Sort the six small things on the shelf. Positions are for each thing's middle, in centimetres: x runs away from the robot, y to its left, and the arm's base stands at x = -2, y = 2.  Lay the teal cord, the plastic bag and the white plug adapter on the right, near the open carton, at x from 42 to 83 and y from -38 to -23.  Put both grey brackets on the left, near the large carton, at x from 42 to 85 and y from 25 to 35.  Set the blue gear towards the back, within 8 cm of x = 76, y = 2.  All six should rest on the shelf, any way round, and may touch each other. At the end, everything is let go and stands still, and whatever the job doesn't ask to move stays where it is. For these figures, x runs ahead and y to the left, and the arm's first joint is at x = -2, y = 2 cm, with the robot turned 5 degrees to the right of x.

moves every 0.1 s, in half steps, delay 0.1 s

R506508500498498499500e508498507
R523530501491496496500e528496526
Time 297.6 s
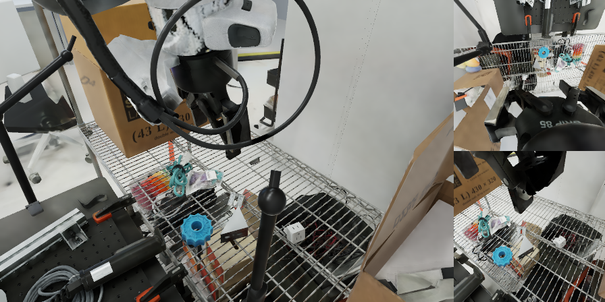C537 R494566341510597520443489581088e379469291

R547564502481490494500e559494552
R575606506470482490500e599498581
R594652514463472490500e642506602
R600694530464464492500e680524609
R590726549472456495500e707546603
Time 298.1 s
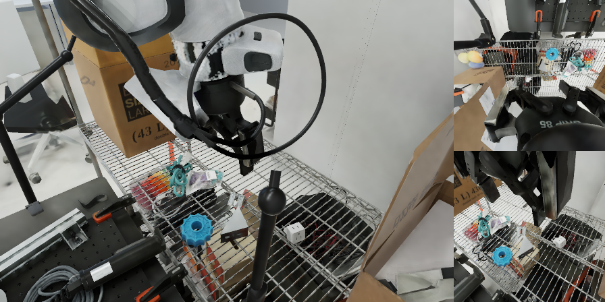C537 R501580343512599508436501577088e390469300

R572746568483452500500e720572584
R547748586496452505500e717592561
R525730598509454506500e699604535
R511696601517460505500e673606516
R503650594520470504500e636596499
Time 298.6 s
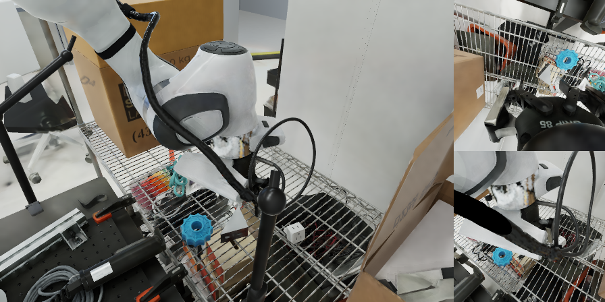C537 R506623356509600503418505557088e423480314

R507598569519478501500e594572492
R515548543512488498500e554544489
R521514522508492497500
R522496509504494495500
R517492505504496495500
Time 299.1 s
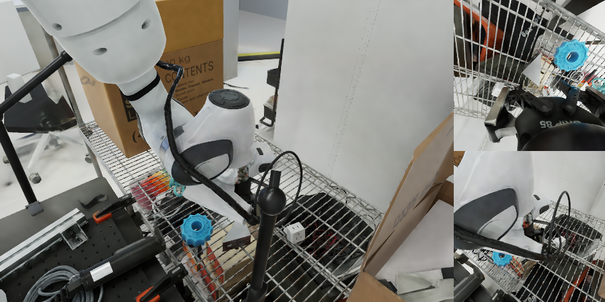C537 R504640366505599511412499548088e439491314

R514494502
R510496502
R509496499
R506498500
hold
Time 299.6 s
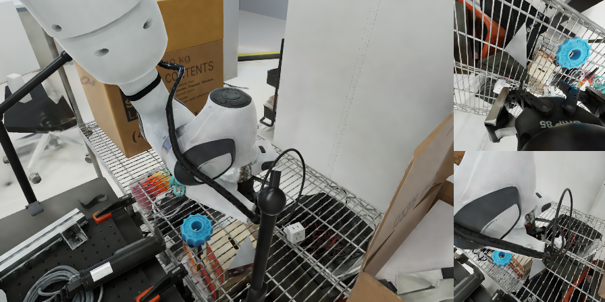C537 R506639366506599513412500547088e439491313

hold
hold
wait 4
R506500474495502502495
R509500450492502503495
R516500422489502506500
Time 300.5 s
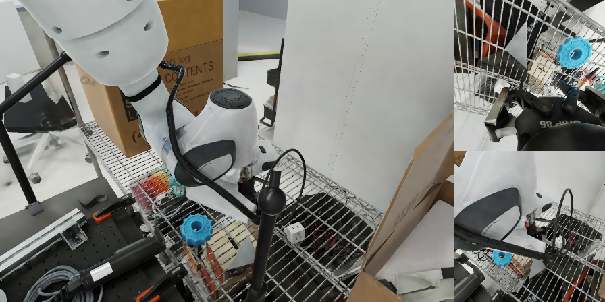C537 R507639366507599513412500547085e440491312

R518500402486502507500
R518500397485502509500
R514502400484502509500
R509514418485502509500
R506528431486500507500
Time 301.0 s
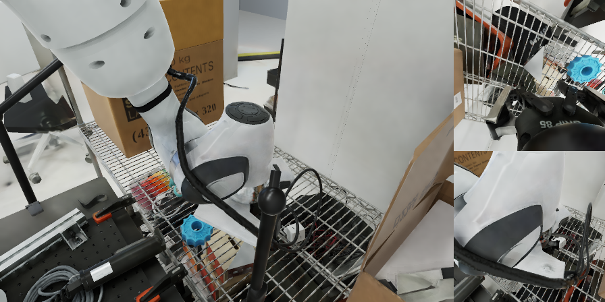C537 R511641350504600507412500548083e441492308

R501542455488500508500
R498554473489500506500
R499556487491500505500
R500552496494502504500
R502544501
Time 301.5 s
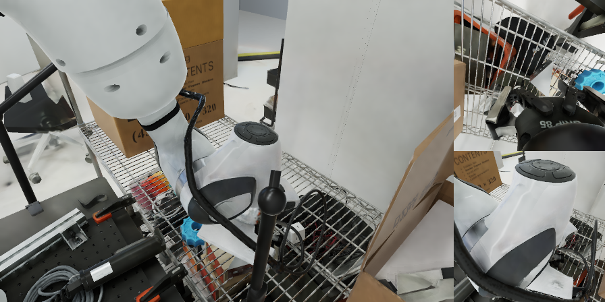C537 R511649342500600502412499547083e444495307

R506536502
R506524500
R506512500496504499500
R506504500496504499500
R504500500496504499500
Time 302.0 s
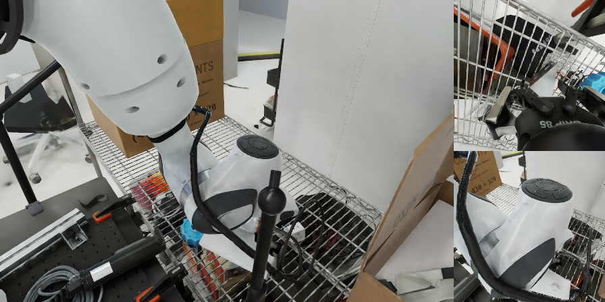C537 R511654343499600502412498547083e448500308

R504498500496504499500
R503498499496504499500
R501498498496504499460
R500498500496504499460
R501498498498502499460
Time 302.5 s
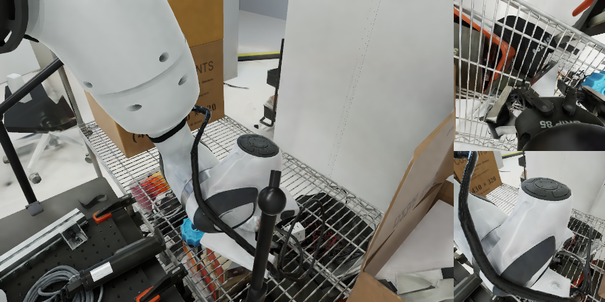C537 R511655343500600501412499548076e448500309

R501498498500502500460
R499496497500500500460
R499498497500500500460
R499498497500500500460
R498498499500500500460
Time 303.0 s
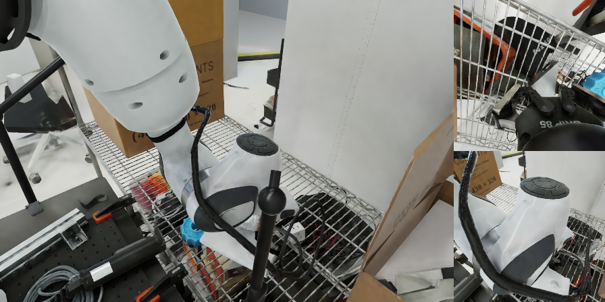C537 R512655343500600500413500549055e447499310

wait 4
R497466501
R497434503
R485394533500498500490
R470366559499494502490
R449384605500492504490
R434414637500492506490
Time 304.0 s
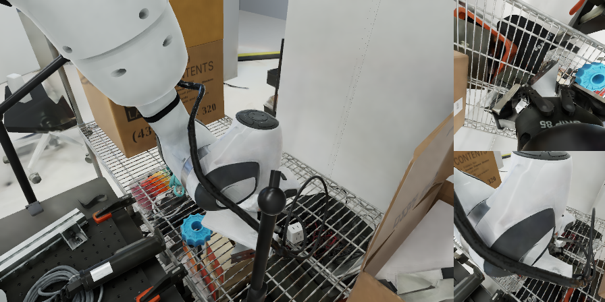C537 R513643348503600501411502546055e442494311

R422454661500492506490
R421482671500492506490
R425498675500492506490
R437500673498492506490
R447504675498492506490
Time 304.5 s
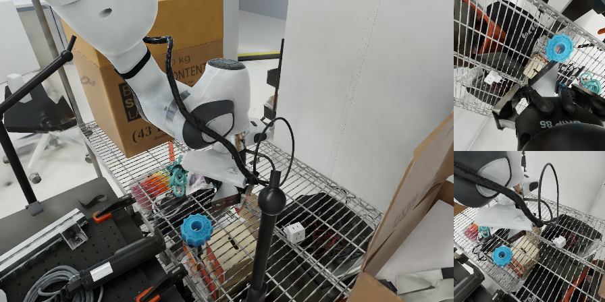C537 R500633379502600501409502540055e435489321

R452508677498492506490
R455512680499492504490
R457516681499492504490
R457516683499490504490
R458516684496490505490
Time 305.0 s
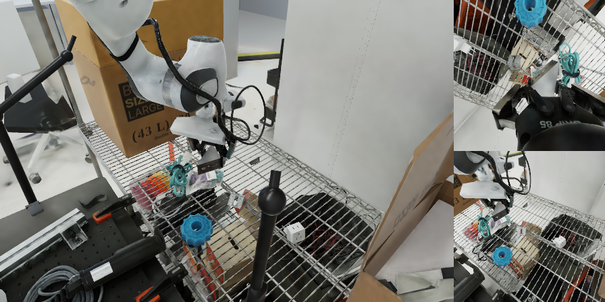C537 R488632411502600502406501535055e433495334

R459516682496490505490
R462516681496492505490
R464524671499492504490
R467532661499494504490
R473554636497494503490
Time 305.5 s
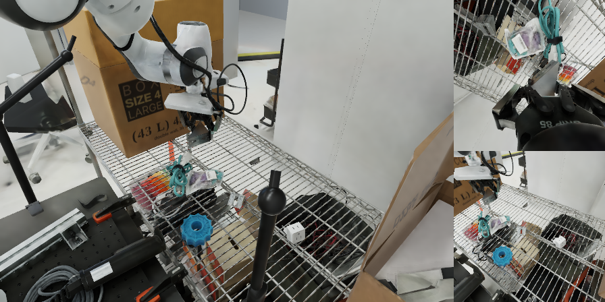C537 R478632443502600502404501528055e432506349

R480574615496494505490
R491590582497496503490
R501598556
R508592533
R509580521
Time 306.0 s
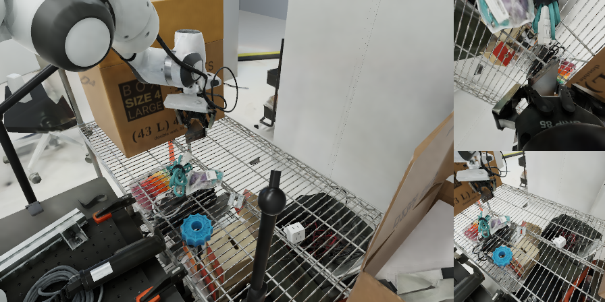C537 R473643460501600501403501525055e432522360

R509558515
R506544513
R504532510
R503526510
R503520510
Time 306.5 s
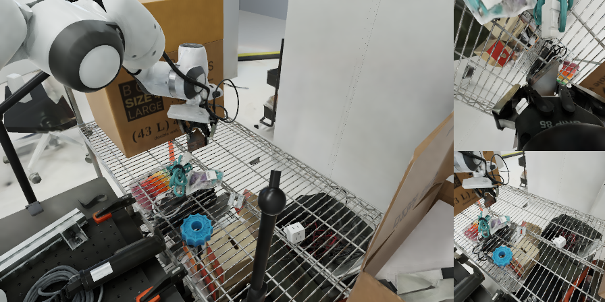C537 R474652461500600500403500525055e433530363

R501516507
R501514507
R502512505
R500512504
R500512504
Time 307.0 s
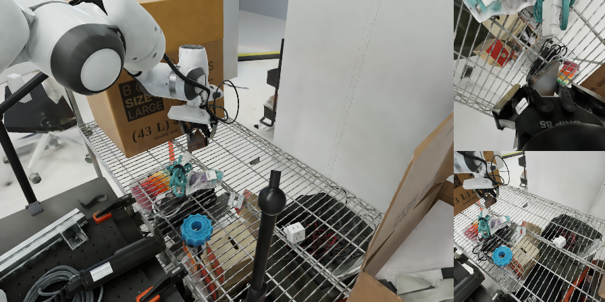C537 R474653461501600501403500525055e433532363

R499512504
R499508504
R499504502
hold
hold
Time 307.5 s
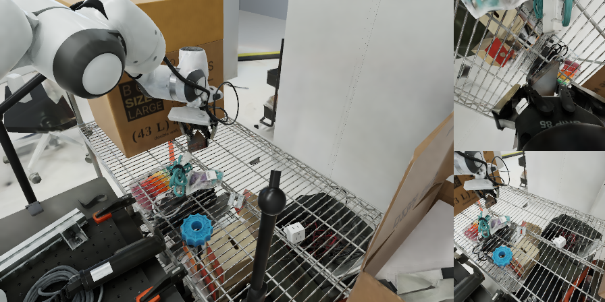C537 R474655462501600501403501525055e432534364

R500498496
R497498497
R497498497
hold
hold
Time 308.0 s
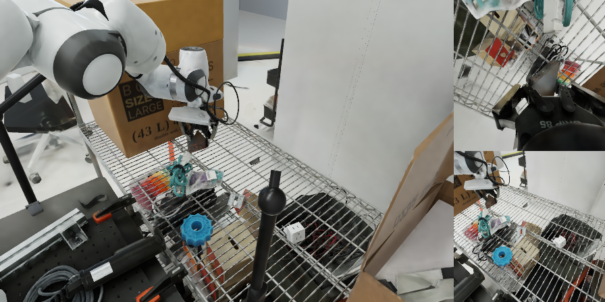C537 R475655462501600500403501525055e432534364

hold
hold
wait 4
R498498499499498502525
R498498499499498502525
R500498500500498500525
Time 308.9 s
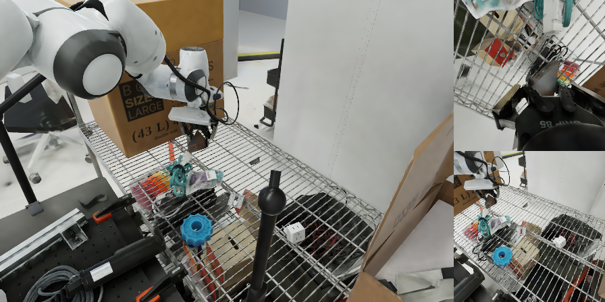C537 R474655462500600500403500525058e432534364

R500498500500500500519
R500498500500500500510
hold
hold
hold
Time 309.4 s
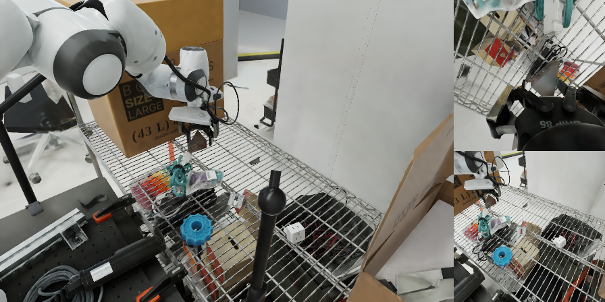C537 R474655462500600500403500524080e432533364

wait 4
R501466496502504501500
R503434493502510501500
R508414464504532500500
R510406433505556498500
R512428395505574498500
R516452370506582496500
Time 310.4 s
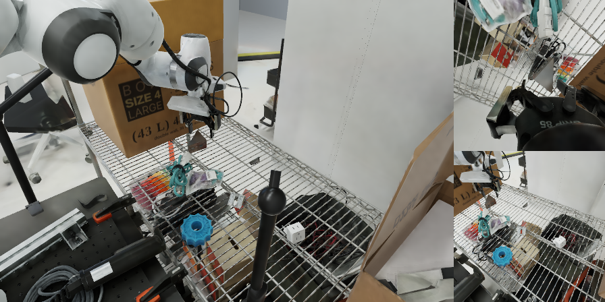C537 R477643460500600502408500538080e432525361

R516478353507584494508
R514492348507586492508
R511496349508586490507
R509494355508586490500
R509492359508586490500
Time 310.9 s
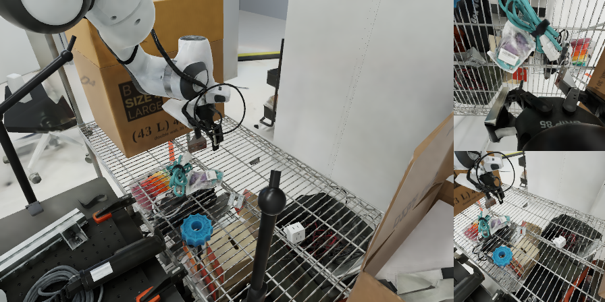C537 R483640437506600503438501578088e430507352

R510492364509586489500
R506500384507578488500
R500508403506570490500
R493506441505548493500
R492502473506528496500
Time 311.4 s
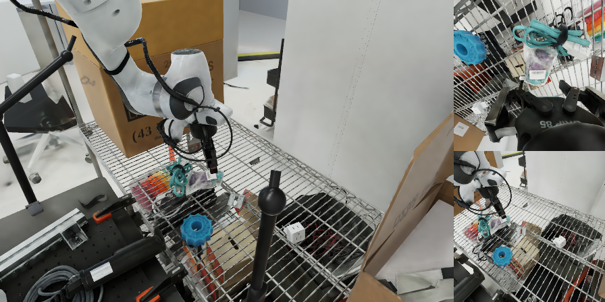C537 R487642415512599500480502598088e426498348

R491496494506514496500
R495494502506510496500
R496494505506506496500
R496496505506506496500
R495498502503504497500
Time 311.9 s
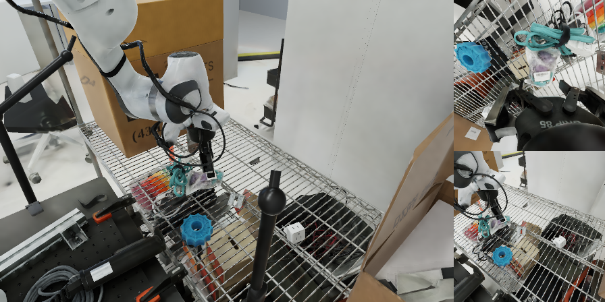C537 R487642412513599500488501599088e424497348

R496500500
hold
hold
hold
hold
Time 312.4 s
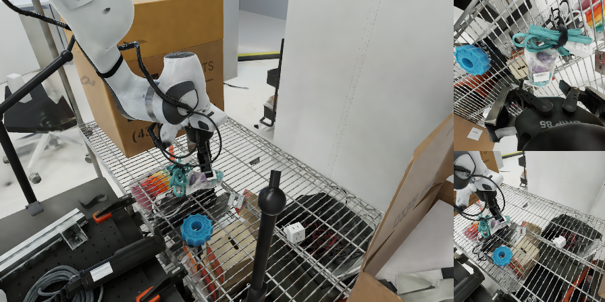C537 R486642413514599501490500599088e424497348

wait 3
R507516505
R513532510
R513550510
R513564512
R513570512
R514570514
R514562514
R514556514
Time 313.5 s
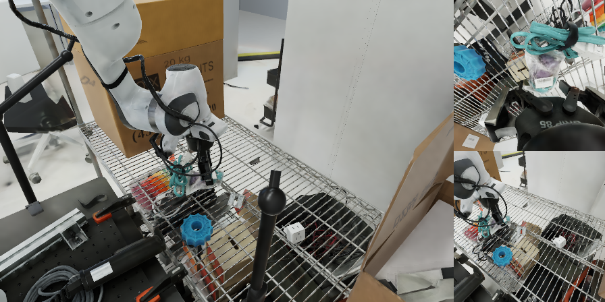C537 R486649412514599501489500599088e426501351

R514548514
R514542514
R512532513
R512524513
R512520513
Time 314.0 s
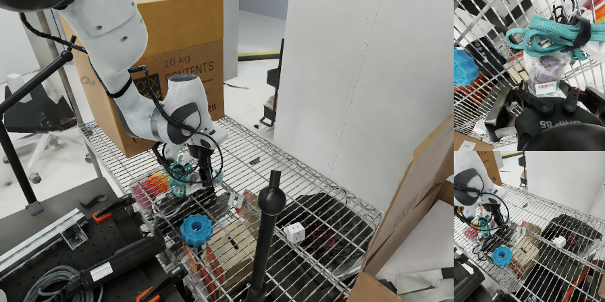C537 R486655412513599501489500599088e428505353

R510516513
R511516511
R509516510
R509516510
R506512507
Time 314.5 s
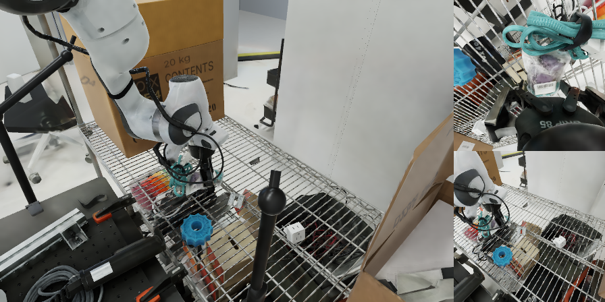C537 R487656413514599501489500599088e428506354

R505508504500502500460
R502502501500502500460
R500498500500502500460
R499496497500500500460
R494496493499500502460
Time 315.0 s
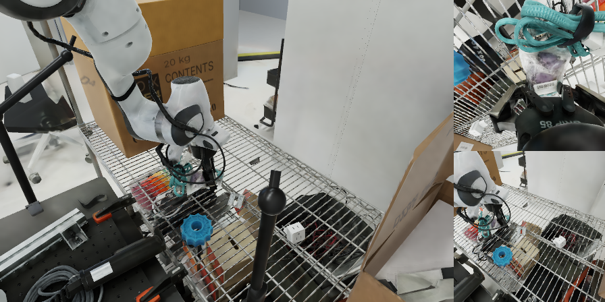C537 R488657415515599502490500600064e428508355

R490498492499500502460
R490498492499500502460
R490498492499500502460
R490498492
R490498492
R490498492
R490498492
R499466493
R505434493
R532392480499512502490
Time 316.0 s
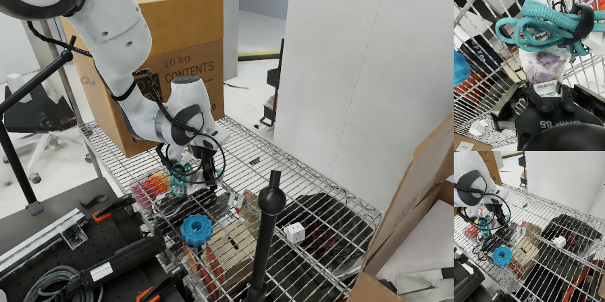C537 R488656414515599502490500600062e428507354

R555358464499522502490
R594374439499530502490
R622404416499536502490
R640448403499538502490
R652478402499538504490
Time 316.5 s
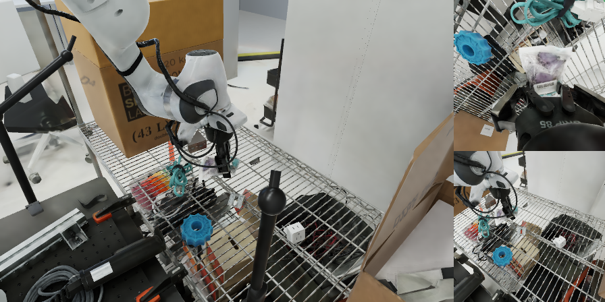C537 R502638406515599500506499600062e428499346

R659494411499536504490
R668500421499536502490
R674506428499534502490
R677508429501534503490
R679508430501534503490
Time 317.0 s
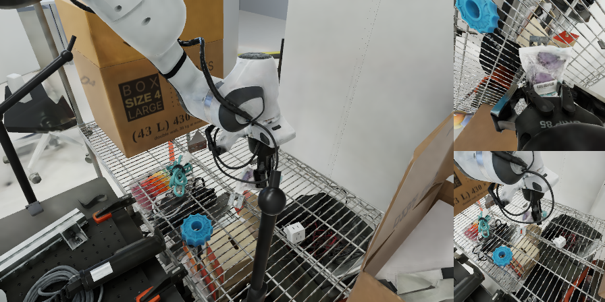C537 R530635386514599495532500595062e438503340

R681508431502534501490
R675510435500532500490
R667514440500532500490
R649532452502530501490
R634548461502528501490
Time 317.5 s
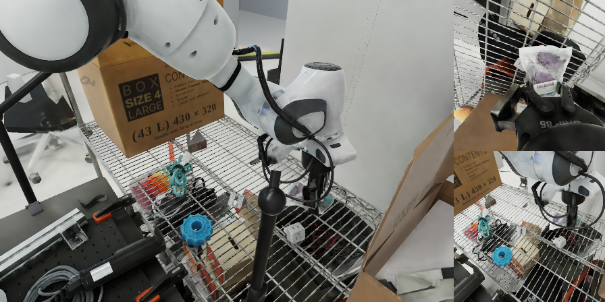C537 R558636370512599492552501586062e450519336

R604568477502524501490
R580582489500520500490
R553582502501512498490
R537574509501506498490
R526554510
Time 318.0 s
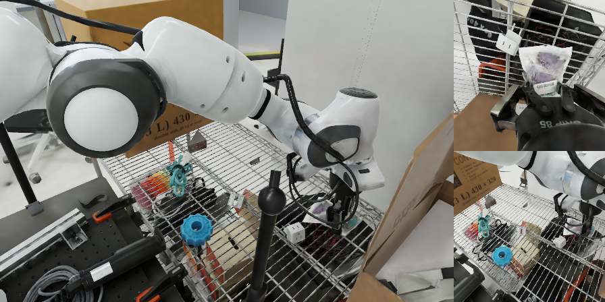C537 R572648364510599490562501578062e458541333

R520536508
R518520503
R517512500
R513504499
R512500498
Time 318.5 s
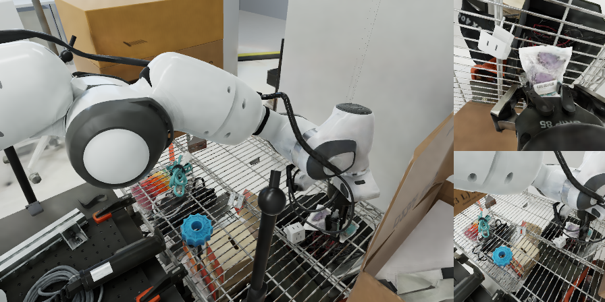C537 R573656366511599490562501578062e459552333

R510496497
R507496499
R507496499
R505496498
R508498497
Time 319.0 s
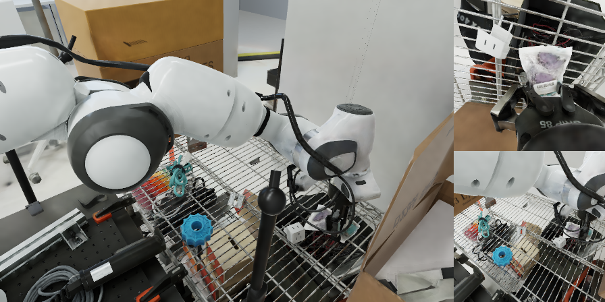C537 R574656366511599490563501578062e459554332

R505498498
R504500500
hold
hold
hold
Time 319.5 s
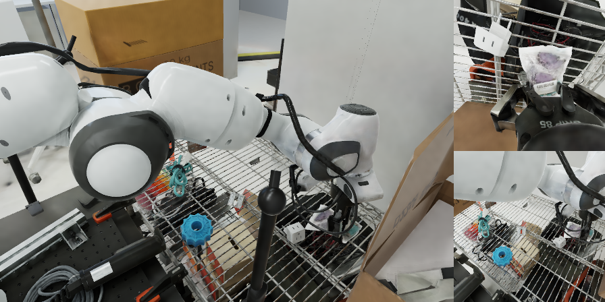C537 R575656365511599491563500577062e459556332

hold
hold
hold
R498498499500500500525
R498498499500500500525
R498498499500500500525
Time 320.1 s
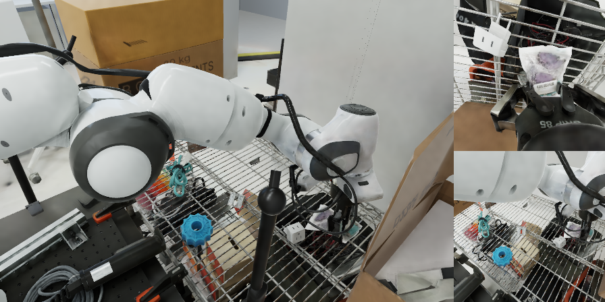C537 R575656365511599491563500577065e459556332

R498498499500500500519
R498498499500500500509
hold
hold
hold
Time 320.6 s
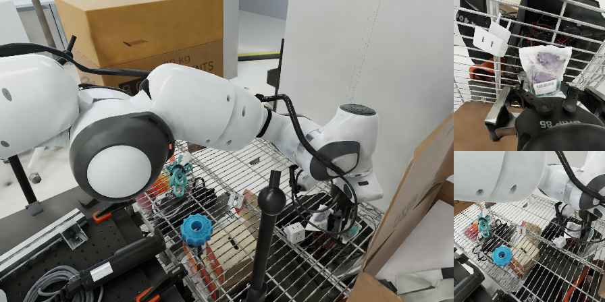C537 R575656365511599491563500577086e459556332

hold
hold
hold
hold
R499470502
R497440503
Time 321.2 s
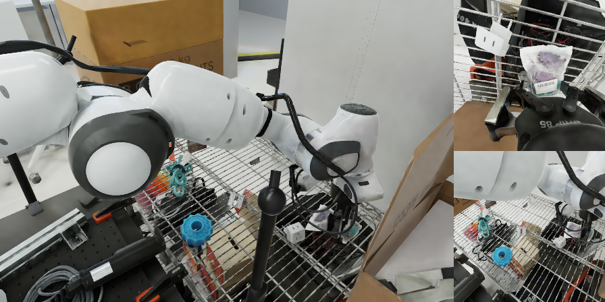C537 R575655365511599491563500577086e459553332

R468414500500514500500
R462424498499516502500
R428416491499530502500
R386440484499544504500
R349460478499554504500
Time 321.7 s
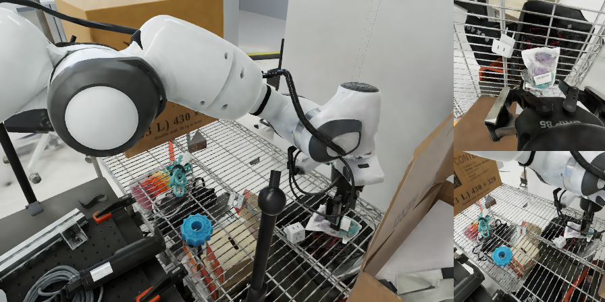C537 R572642366512599491570498571086e457538334

R328492472498556506484
R308532457496554511484
R325576447495548513486
R363590449494540510500
R428558471497526503500
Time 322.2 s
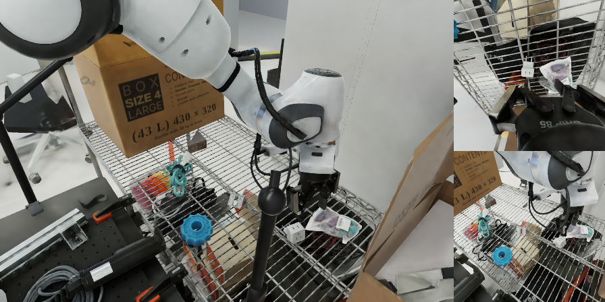C537 R549640364507599488588500547070e447515339

R474522490498514499500
R501496503501506496500
R511488509
R513488512
R513492512
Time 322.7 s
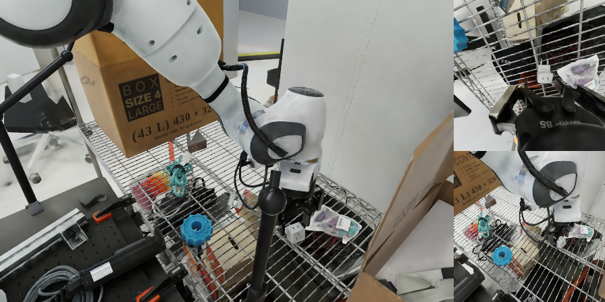C537 R541646360504599487592501539070e445513340

R511498511
R510502508
R509504506
R507504503
R507504503
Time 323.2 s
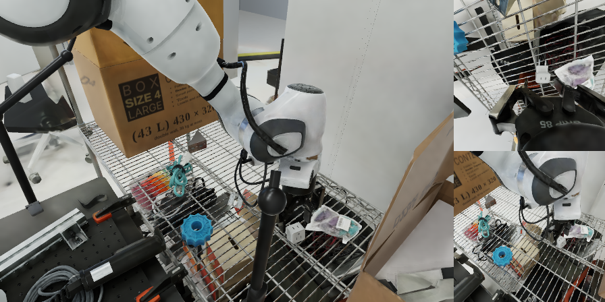C537 R542645362505599487592500539070e445512340

R508504501
R506504500
R504506500
R503506499
R503506499
R503504499
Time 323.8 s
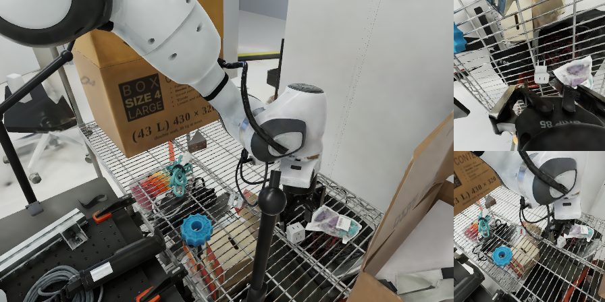C537 R542645362506599487592500539070e445513340

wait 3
R499498497
R497498497
R496498499
R496498499
R496498499
R500512500499502502484
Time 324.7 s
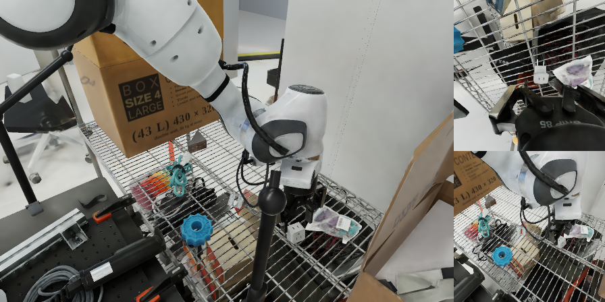C537 R543645362506599487592499539070e445514341

R503526499499504502484
R503538499499504502486
R504544500
R506544502
R507538505
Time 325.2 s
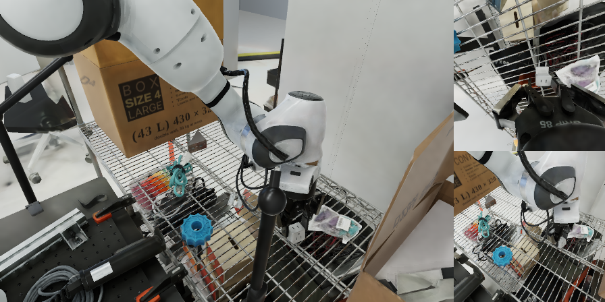C537 R542649361505599486593501538054e446516341

R508526507
R509516510
R509508510
R509504510
R507504509503500497460
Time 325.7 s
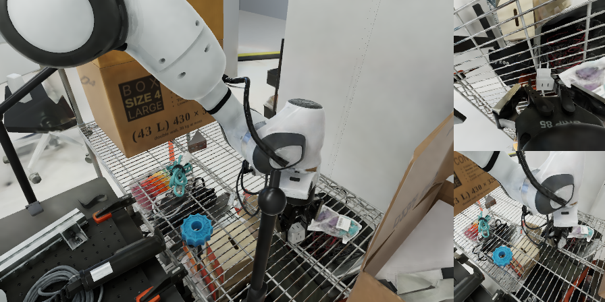C537 R542653361504599485593502538054e447519342

R505504509503500497460
R505506509503500497460
R502506505503500499460
R500506504503500499461
R499506502502500501461
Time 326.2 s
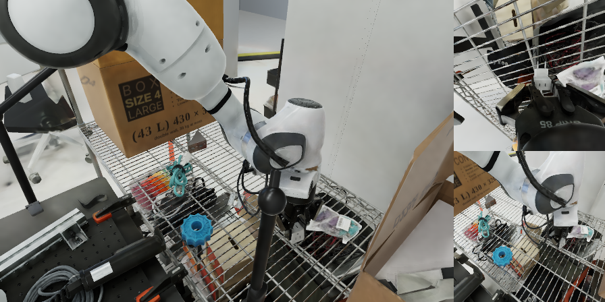C537 R543653362505599486593500538039e447519342

R499506502502500501461
R497506501
R497506501
R497506501
R497506501
R496476499
R495448496
R479420461500482500490
R463394427500466500490
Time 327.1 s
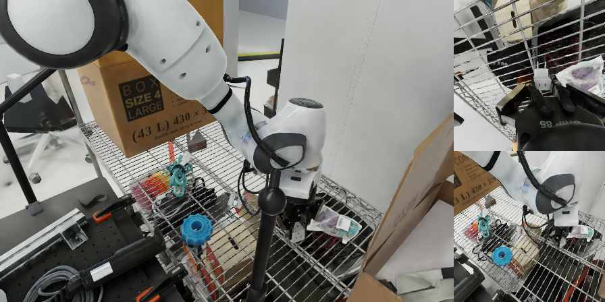C537 R544652362506599487593500537038e447518341

R439402383499452502490
R419420353497444503490
R406448348497444503490
R402468359499444504490
R405490382499448504490
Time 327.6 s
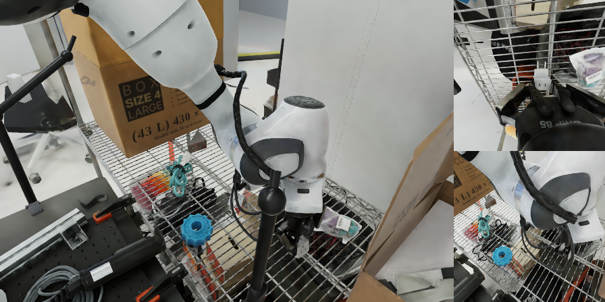C537 R539642343510599489580499559038e444505332

R415502401499452502490
R431516429499462502490
R445526450499470502490
R460528471499478502490
R474528483497484501490
